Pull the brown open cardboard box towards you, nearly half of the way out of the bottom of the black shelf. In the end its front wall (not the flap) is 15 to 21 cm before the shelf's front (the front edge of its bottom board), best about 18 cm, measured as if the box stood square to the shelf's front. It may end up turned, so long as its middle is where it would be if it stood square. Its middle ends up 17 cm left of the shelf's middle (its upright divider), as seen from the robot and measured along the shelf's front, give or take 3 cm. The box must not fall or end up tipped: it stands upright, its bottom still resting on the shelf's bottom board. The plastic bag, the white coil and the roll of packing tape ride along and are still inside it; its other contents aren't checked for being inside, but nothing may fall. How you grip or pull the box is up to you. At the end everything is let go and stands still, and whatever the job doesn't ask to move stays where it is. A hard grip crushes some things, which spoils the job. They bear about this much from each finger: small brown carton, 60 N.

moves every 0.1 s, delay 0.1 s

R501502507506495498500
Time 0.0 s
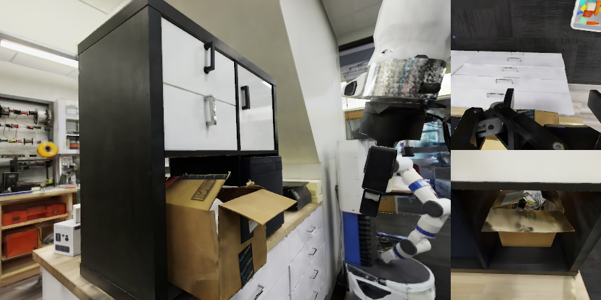C498 R559526339489596524438512423088e675431283

R501504513513491495500
R501507520519487493500
R501509525521485493500
R500511530522485493500
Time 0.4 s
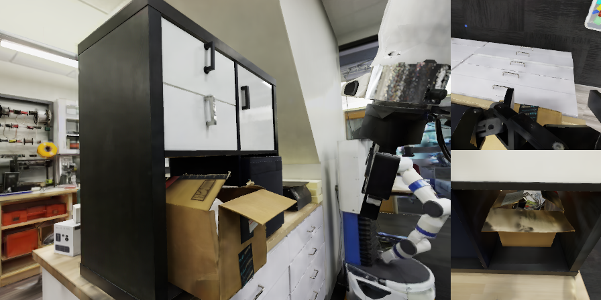C498 R559526342491593535446525420088e674431282

R500511534522485493500
R499511536522485493500
R498511537521485493500
R495511537521485493500
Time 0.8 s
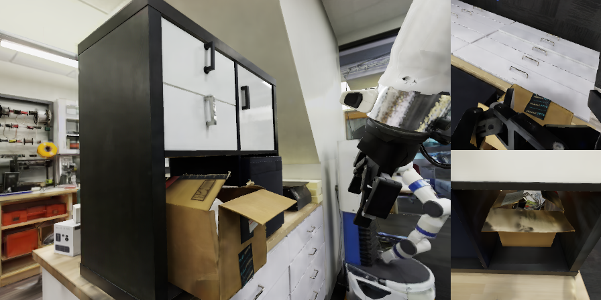C498 R559529351490584554462547420088e670431279

R494512537521485493500
R491512537521486493500
R489512537520486493500
R486511536520486493500
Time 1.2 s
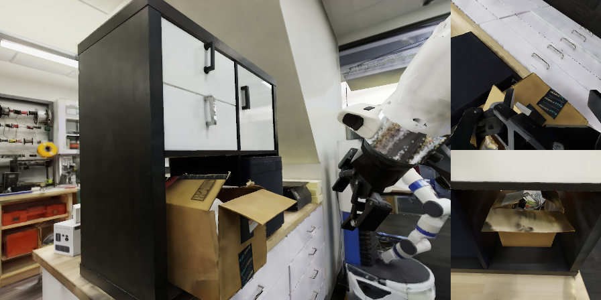C498 R558531363486570570480567429088e661431275

R483509535519486493500
R479506534519486494500
R474503532519486494500
R471502530519485494500e462496526
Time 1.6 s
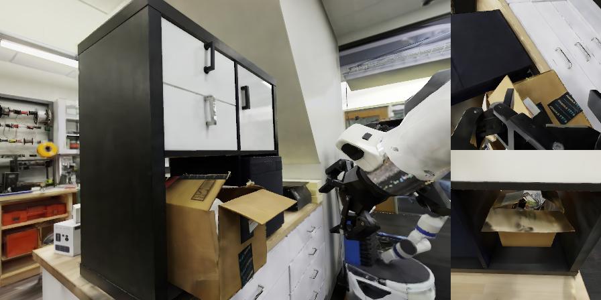C498 R555534373480554582497583444088e648432273

R471501526517486495500e470493535
R475500519512490497500
R477501516511491498500
R478500514511492498500
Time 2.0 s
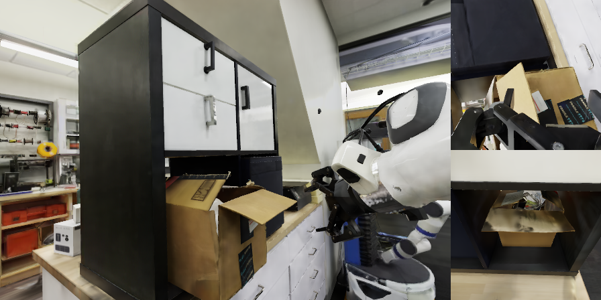C498 R549535381470539587511592462088e638432279

R481499513510492499500
R483499510508493499500
R485498510508494500500
R485498509509494499500
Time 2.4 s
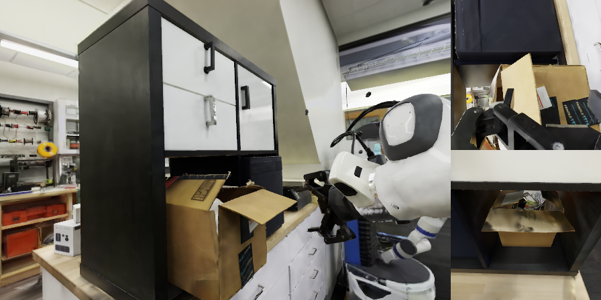C498 R546535383465532588516595472088e636430285

R485498509509493499500
R485499508509493499500
R488499508506494500500
R491500506503497501500
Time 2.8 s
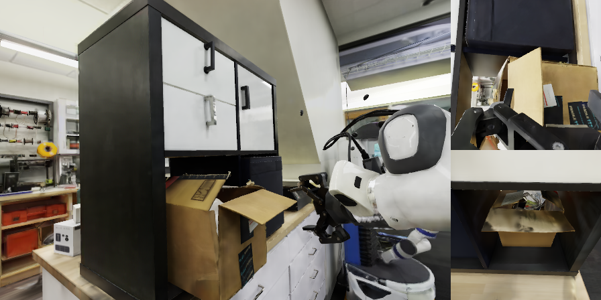C498 R543535385460525588522596483088e634430290

R493500504501498502500
R494498503
R494497502
R495497502
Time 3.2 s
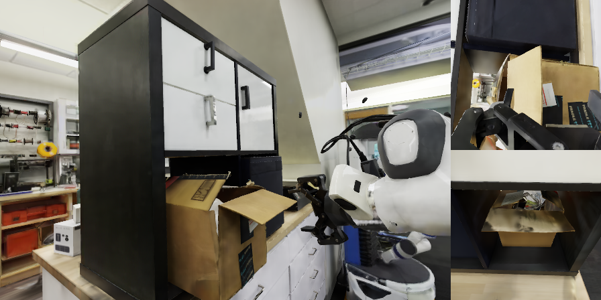C498 R542535386459524588522596485088e634429293

R496498502
R497499502
R499500501
hold
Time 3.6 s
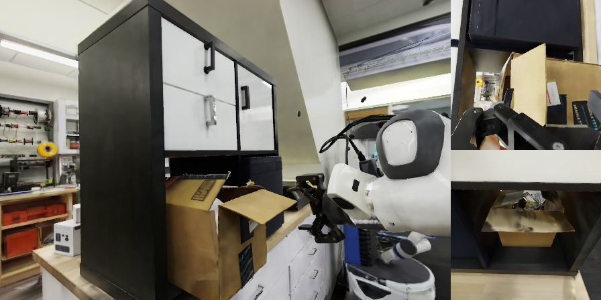C498 R541535386458522588521597485088e634429294

hold
hold
hold
hold
R490500507500500500460
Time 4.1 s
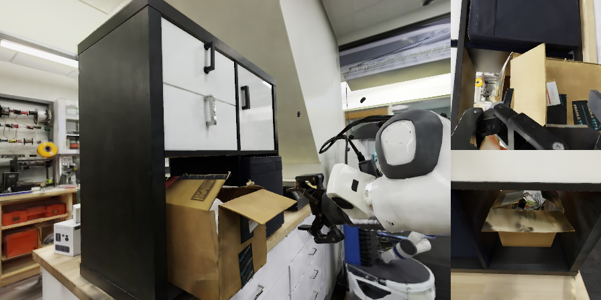C498 R541535386458523588521597485088e634429295

R480500515499499500460
R482489513498499500460
R489480510497500499460
R495470507498500497460
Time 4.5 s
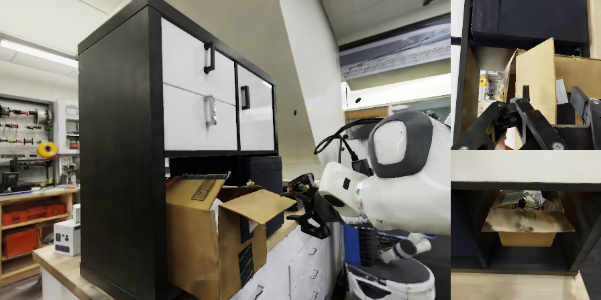C498 R537533389457522587518597485051e634429299

R497460501501500497460
R499461498504500497468
R499466495505500497484
R499476495504501498487
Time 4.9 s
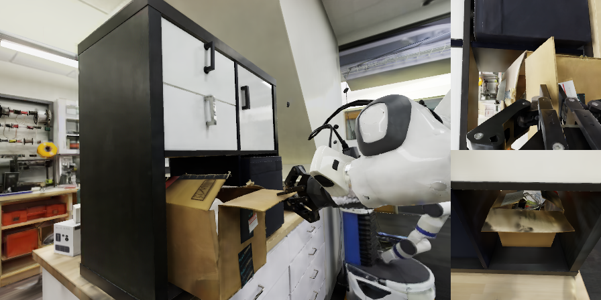C498 R536527391456524587519597482011e634429294

R500486495501501498491
R512496491498500498495
R524497489499499498495
R533497485499499498495
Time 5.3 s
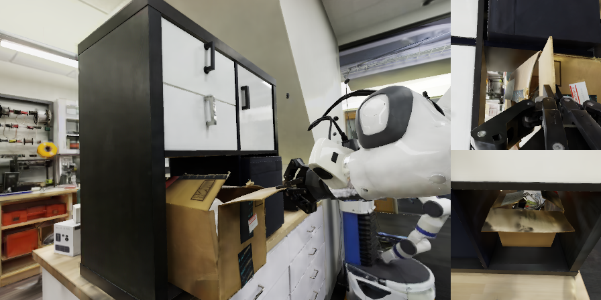C498 R535523391456522587519597485005e634430288

R540498482
R543499479
R541499480
R540499481
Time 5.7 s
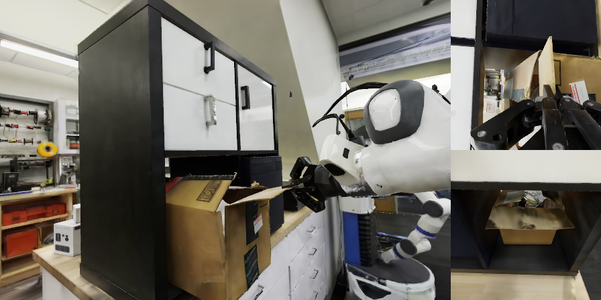C498 R539523389454524585520597484005e636431283

R537499484
R535499486501501499495e517512458
R533498487
R532498488
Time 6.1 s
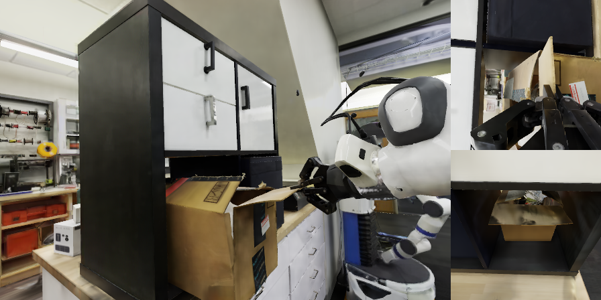C498 R544523386454523585521597485005e638432277

R531498488
R530498488
R528498489
R527498490
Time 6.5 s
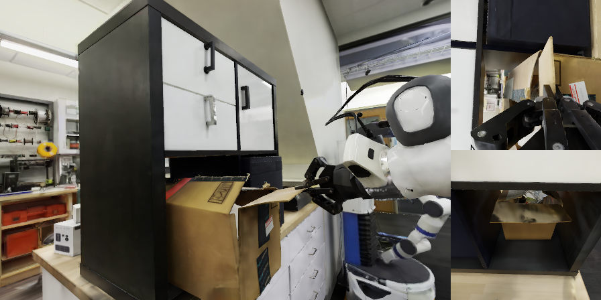C498 R546523385453523585521597485005e640433275

R525498491
R524498492
R523497493
R522497493
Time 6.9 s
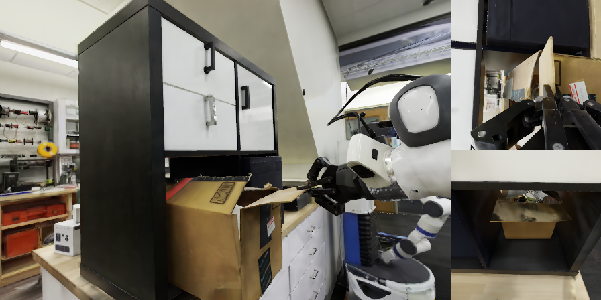C498 R547523385453523585521597485004e641433274

R522497493
R522497493
R512500496501502500540
R502502499501502500540
R504505497501502500540
R506506496501502500540
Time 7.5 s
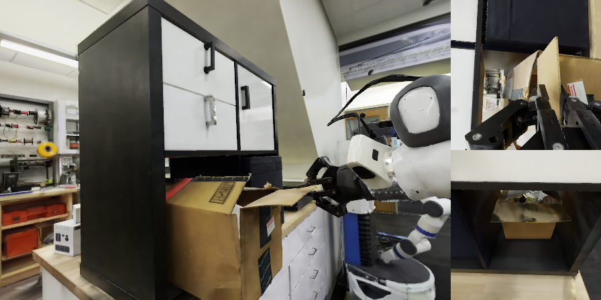C498 R547524384453523585521597485023e640433274

R514506492500503501540
R521506489500503501540
R529503483500503501532
R533498479501502501518
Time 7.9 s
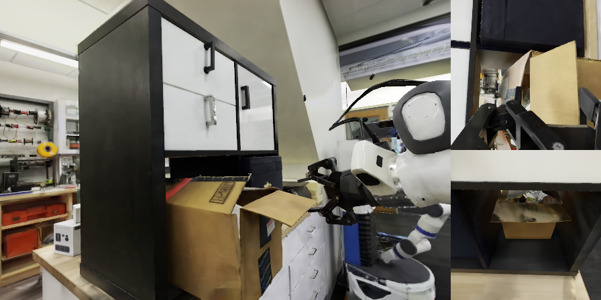C498 R549527383453525585523596484076e640434273

R532491480502502502505
R531485481503503502500
R528482483503503503500
R526481484503503503500
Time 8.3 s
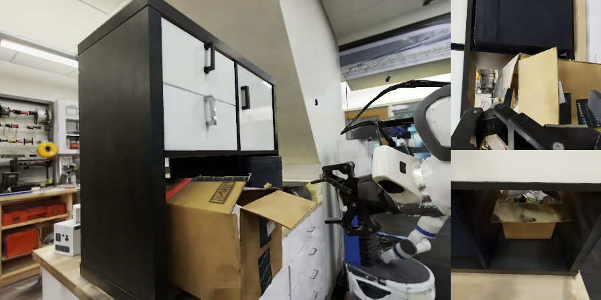C498 R555529379454526585524596483088e644435268

R524482486502502503500
R520484489502502503500
R520482489501502503500
R521480488501502503500
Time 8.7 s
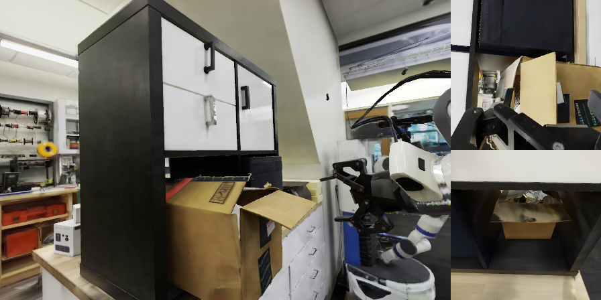C498 R559528376454525585523596485088e648438261

R518481490501503503500e523525463
R515483491501502503500e519523467
R512485492502502502500
R510488493501502502500
